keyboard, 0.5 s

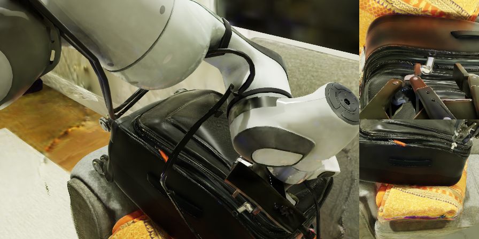R 140 531 630, -23 87 43, -76 -44 47, 48. Camera 907, 0 48 88, 100 0 0

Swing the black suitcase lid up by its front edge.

> a49 r33 w28 q8 l19 x1
